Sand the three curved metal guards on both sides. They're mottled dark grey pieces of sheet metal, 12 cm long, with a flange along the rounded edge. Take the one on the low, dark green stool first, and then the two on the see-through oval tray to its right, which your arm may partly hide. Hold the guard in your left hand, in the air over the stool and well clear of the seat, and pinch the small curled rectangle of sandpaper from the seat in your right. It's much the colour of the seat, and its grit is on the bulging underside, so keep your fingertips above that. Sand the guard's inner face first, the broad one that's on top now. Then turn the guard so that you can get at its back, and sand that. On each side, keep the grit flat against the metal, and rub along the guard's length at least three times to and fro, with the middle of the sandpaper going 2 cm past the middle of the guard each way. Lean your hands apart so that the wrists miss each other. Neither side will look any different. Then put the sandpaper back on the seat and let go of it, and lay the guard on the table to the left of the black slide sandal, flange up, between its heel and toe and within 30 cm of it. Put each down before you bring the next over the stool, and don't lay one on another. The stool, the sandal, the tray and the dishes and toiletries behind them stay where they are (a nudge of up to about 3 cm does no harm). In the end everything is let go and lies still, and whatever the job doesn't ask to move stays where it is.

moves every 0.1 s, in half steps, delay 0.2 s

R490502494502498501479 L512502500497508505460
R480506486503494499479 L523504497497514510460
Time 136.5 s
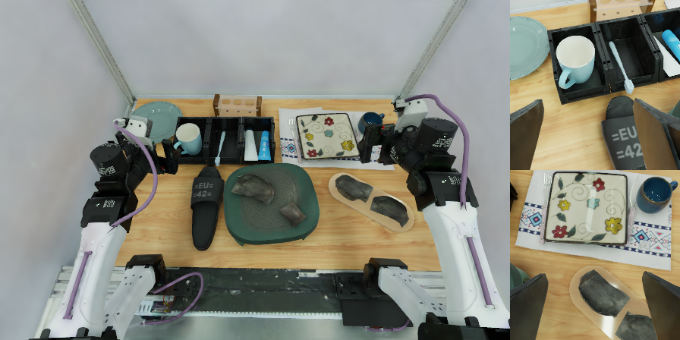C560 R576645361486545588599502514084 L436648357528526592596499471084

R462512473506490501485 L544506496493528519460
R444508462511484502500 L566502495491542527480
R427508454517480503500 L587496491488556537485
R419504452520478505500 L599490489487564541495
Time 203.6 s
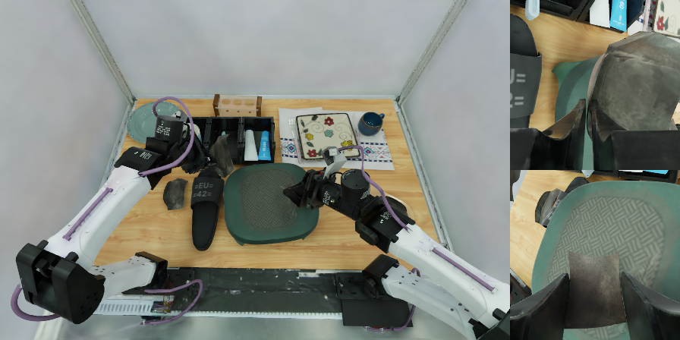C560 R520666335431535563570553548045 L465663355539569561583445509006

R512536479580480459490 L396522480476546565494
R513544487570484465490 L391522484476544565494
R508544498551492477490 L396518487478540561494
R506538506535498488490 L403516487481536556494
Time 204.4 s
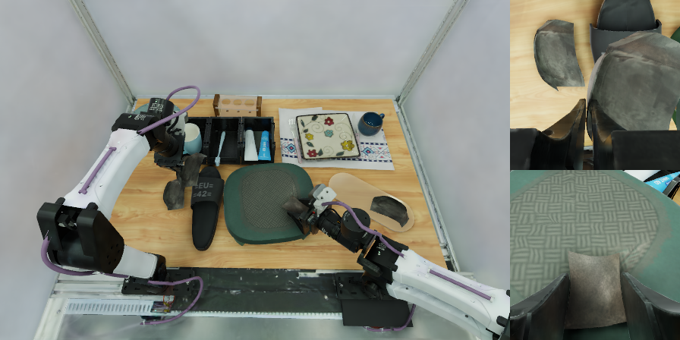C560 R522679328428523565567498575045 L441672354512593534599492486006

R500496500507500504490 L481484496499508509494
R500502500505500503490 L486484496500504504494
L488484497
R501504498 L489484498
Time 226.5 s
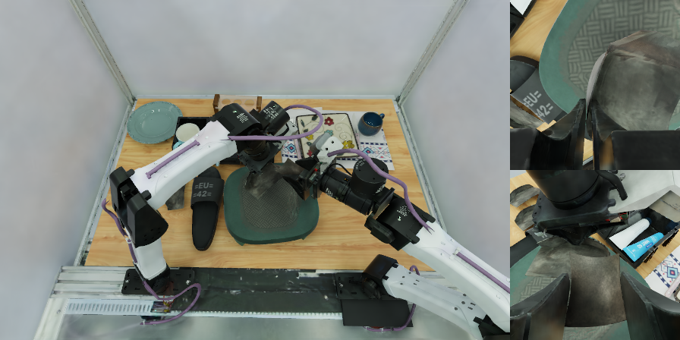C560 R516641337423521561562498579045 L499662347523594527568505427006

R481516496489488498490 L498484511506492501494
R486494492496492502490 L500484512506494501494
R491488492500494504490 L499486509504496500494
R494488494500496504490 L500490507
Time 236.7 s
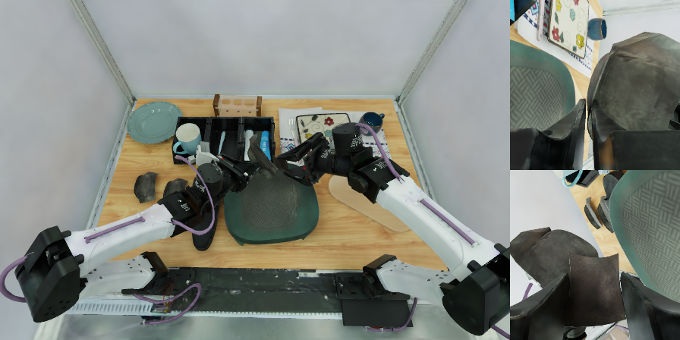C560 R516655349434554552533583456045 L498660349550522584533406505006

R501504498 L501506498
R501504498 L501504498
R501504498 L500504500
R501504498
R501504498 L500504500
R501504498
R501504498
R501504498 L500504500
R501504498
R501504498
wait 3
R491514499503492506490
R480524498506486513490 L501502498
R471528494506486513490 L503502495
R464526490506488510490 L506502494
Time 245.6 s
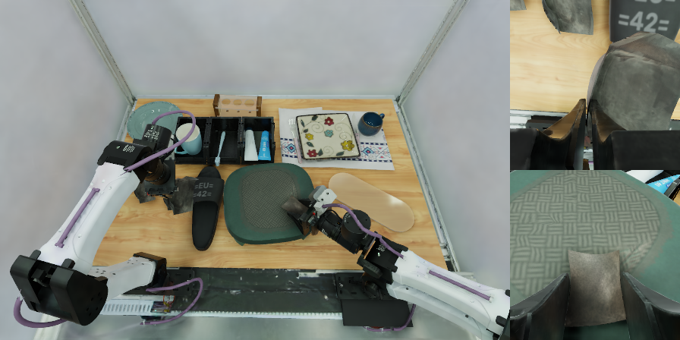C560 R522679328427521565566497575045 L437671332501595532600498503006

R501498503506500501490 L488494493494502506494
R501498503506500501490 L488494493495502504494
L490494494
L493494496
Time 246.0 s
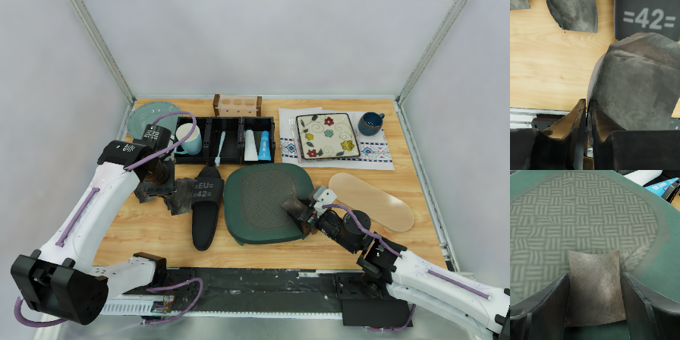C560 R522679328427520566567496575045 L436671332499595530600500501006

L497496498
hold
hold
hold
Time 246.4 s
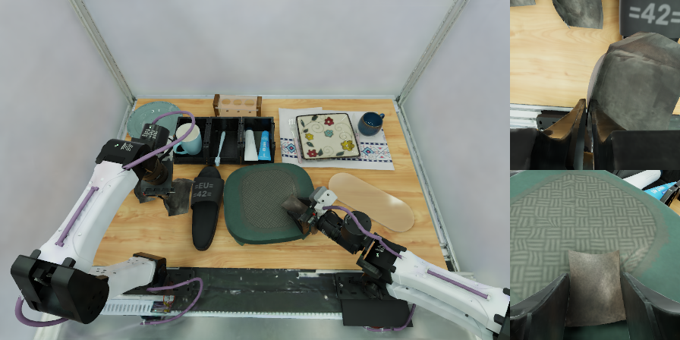C560 R522678328427518566566495575045 L435670331498596529600501501006

hold
R500502500500500500520
R500502500500500500520
R500502500500500500519 L475502495502490501494
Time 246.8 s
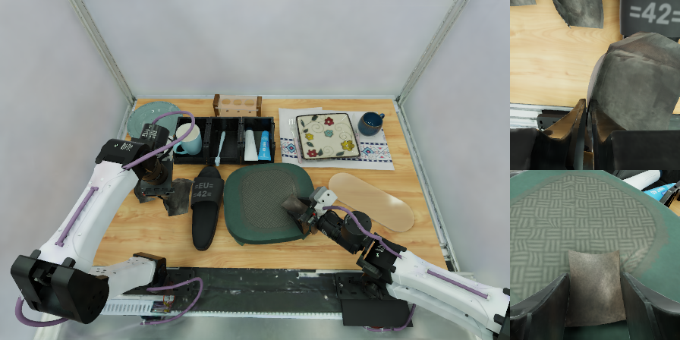C560 R522678328427518566566495575045 L435670331498596529600502500006

L449506488502482504494
R500484500 L399512475504468505494
R500470500 L364518459503458506494
R503438499 L344526449502454508494
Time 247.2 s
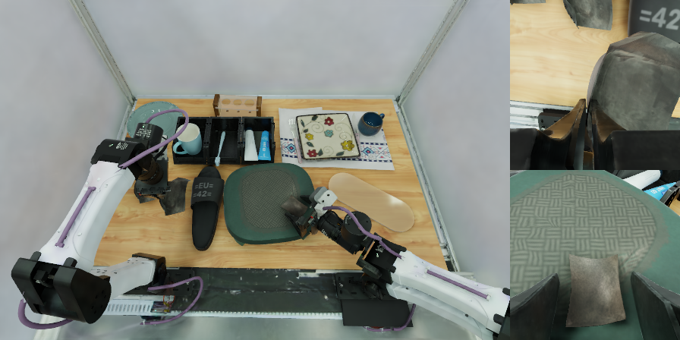C560 R522678328427518566566495575064 L432670331497596529600502505006

R504406500 L345528452502458508494
R521374501 L356544461503464506494
R540372498 L359560468503468506494
R559404495492500493500 L396604483504480505494
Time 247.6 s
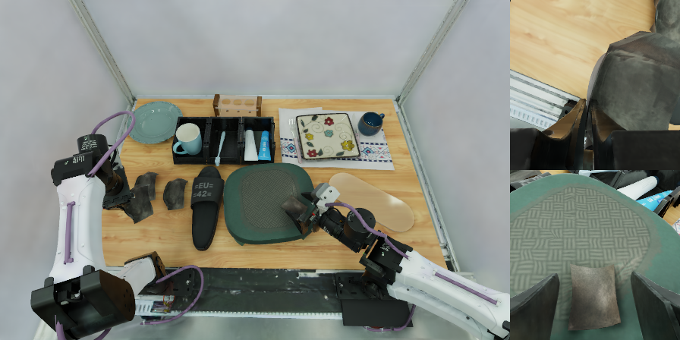C560 R522673328427518566566495575064 L407671323483595527593507537006

R561430487490494489500 L429642498505490503494
R547464479487490487500 L471654513506500501494
R531484474486486489500 L489642522511506502494
R510494471488484493500 L491606532515504506494
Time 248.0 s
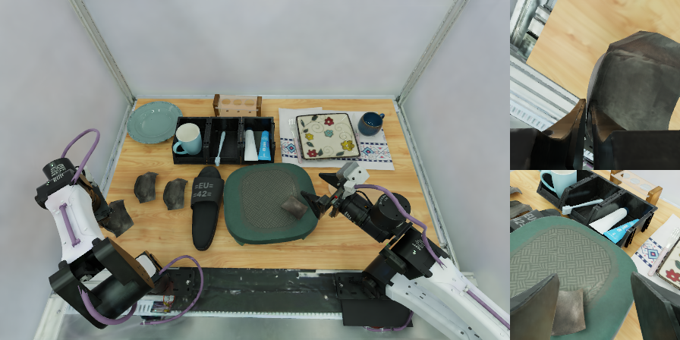C560 R532650332431511571571494570064 L389687315476595519583510555006

R497496473491484495500 L491586532517504507494
R493494477495488497500 L493562528515504506494
R496488484498492499500 L497550524511502504494
R498484487 L500536519511502502494
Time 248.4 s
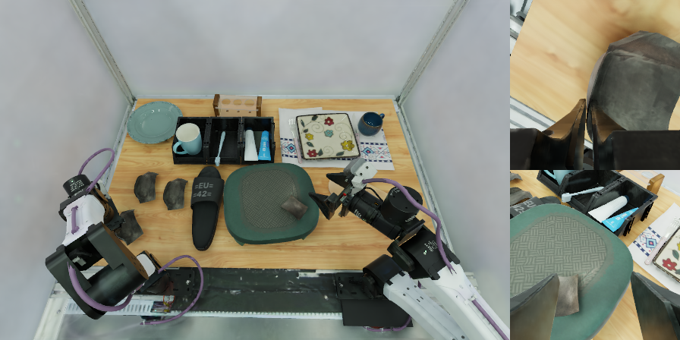C560 R535650330429518568569495572064 L388703315476595520583510554006

R500480488 L505530515509502501494
R499482490 L508524510505504499514
R500488493 L513520505504504498508
L514516504502502497520
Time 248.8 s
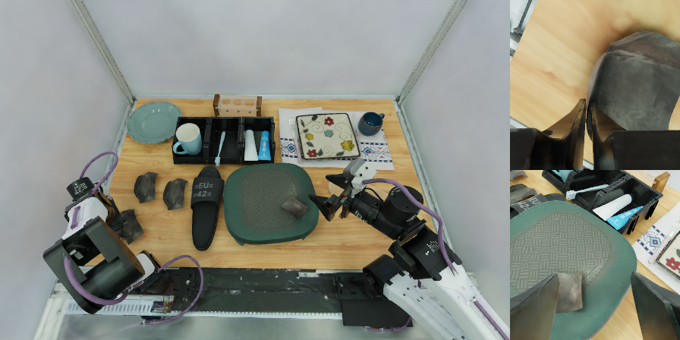C560 R534649329428518567567496574064 L386707317473593523583511555006

L515512502503502495510
L518498501503502495509
L518484501
L522452502502504497540
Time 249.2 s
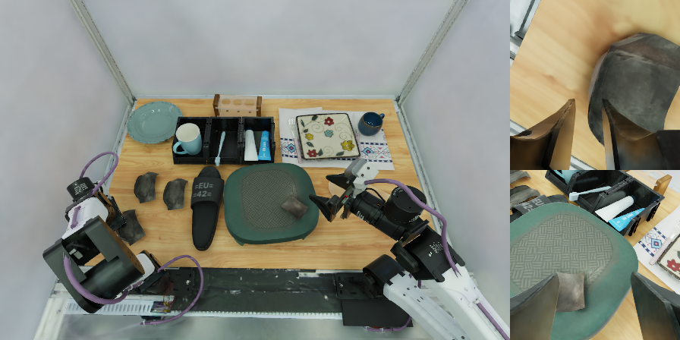C560 R534649328427518566567496575064 L386707318472593524583511555025

L520420505504502498540
L521396508504502498531
L525392501501502494505
L531420491496500491500
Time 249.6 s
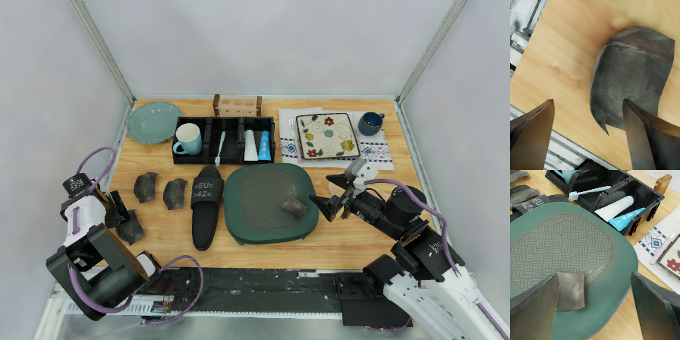C560 R534649328427518566567496575064 L386702318472593524583511554064

L537446485494500487500
L535478484494500487500
L530494488494500490500
L523500493500500493500
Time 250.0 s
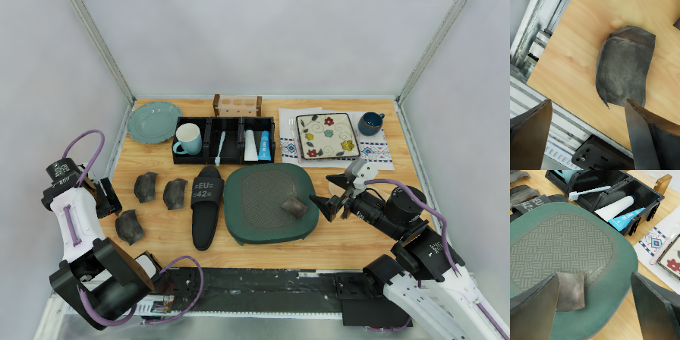C560 R534649328427518566567496575064 L387685319471592526584511554068

L519502500
L514500504
L513500505
L511502504
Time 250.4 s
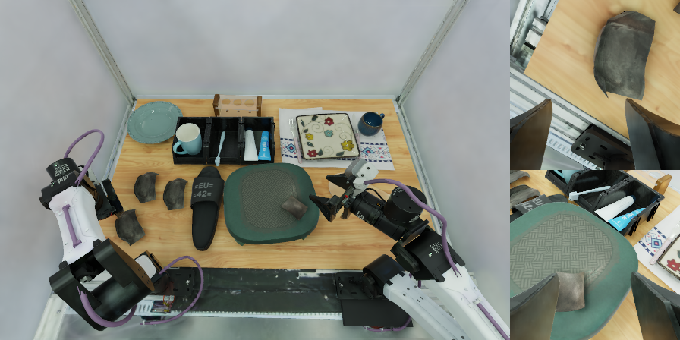C560 R534649328427518566567496575064 L388684318474594524584510553068

L508502502
L506504501
L505504499
L504504498
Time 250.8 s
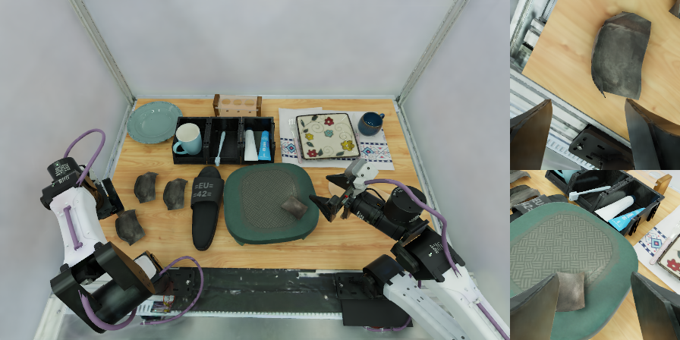C560 R534649328427518566567496575064 L389684318473593525584509554068

L504504498
L502504497
L502506497
L501506498
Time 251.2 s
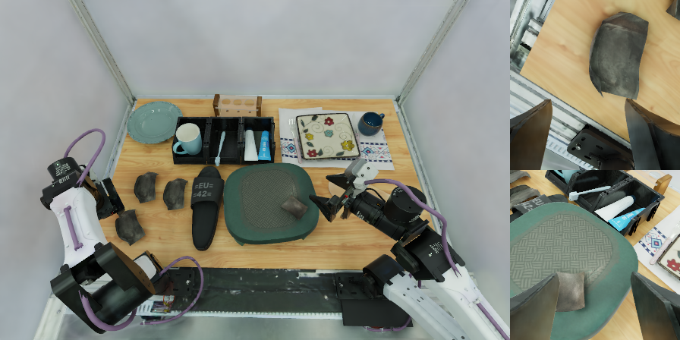C560 R534649328427518566567496575064 L390684318474593525584509554068

L501504498
L501504498
hold
hold
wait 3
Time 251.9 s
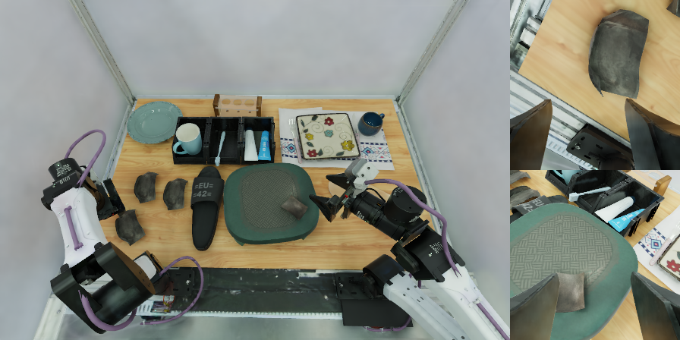C560 R534648328427518566567496575064 L390684318475593525584508554068

hold
hold
hold
hold
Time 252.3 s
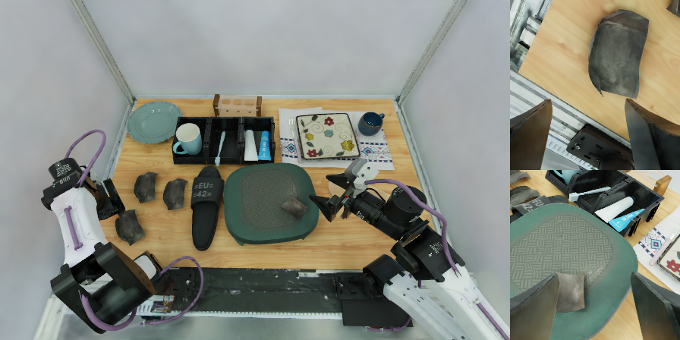C560 R534648328427518566567496575064 L390684318475593525584508554068

hold
hold
hold
hold
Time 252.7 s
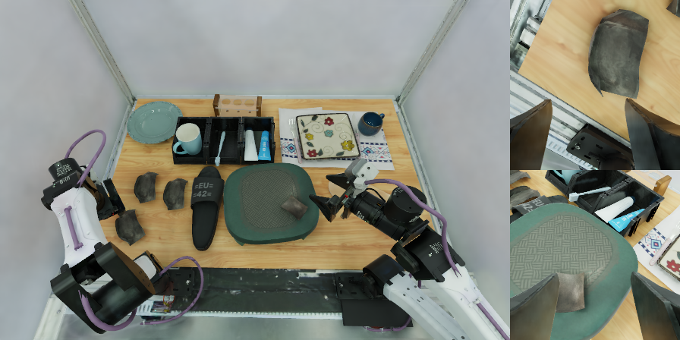C560 R534648328427518566567496575064 L390684318475593525584508554068

hold
hold
hold
hold
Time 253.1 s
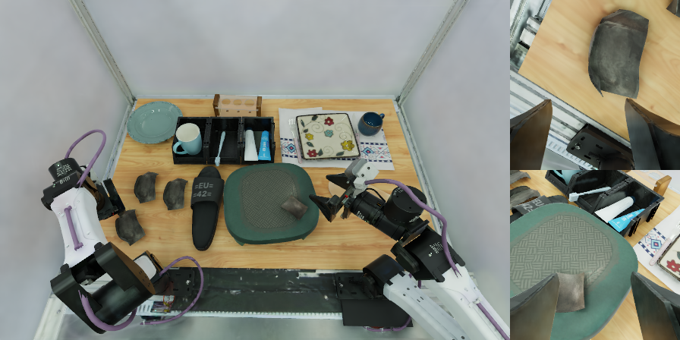C560 R534648328427518566567496575064 L390684318475593525584508554068

done
